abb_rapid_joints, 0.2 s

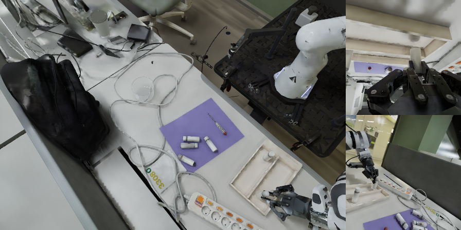R joints 61 43 -21 -108 -35 122 140, 497 240 68, 25 -70 -67, 95 33 1, 22. Camera 835 95 983, -29 -35 -89, -75 66 -1
MoveAbsJ [61.1,42.7,-20.7,-108.4,-35.0,122.3,140.1], vmax, fine, tool0;
g_MoveTo 22.2;

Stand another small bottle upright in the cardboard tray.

MoveAbsJ [60.5,45.4,-19.8,-106.0,-33.9,122.8,139.7], vmax, fine, tool0;
g_MoveTo 0.0;
